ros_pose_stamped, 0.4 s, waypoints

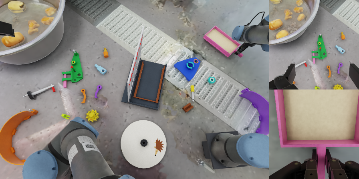R 599 -697 47, 0 0 -100, 63 -78 0, 15. L 376 436 588, 51 0 -86, -2 -100 -1, 88. Camera 43 84 973, 34 -6 -94, -8 -100 3
right_pose: {position: {x: 0.5994, y: -0.6966, z: 0.0472}, orientation: {x: 0.944, y: 0.331, z: -0.003, w: 0.001}}
right_gripper: {position: 0.0153}
left_pose: {position: {x: 0.3760, y: 0.4358, z: 0.5879}, orientation: {x: -0.965, y: 0.010, z: -0.262, w: 0.004}}
left_gripper: {position: 0.0876}

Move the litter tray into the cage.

right_pose: {position: {x: 0.6824, y: -0.5995, z: 0.0446}, orientation: {x: 0.828, y: 0.561, z: -0.002, w: 0.002}}
right_gripper: {position: 0.0003}
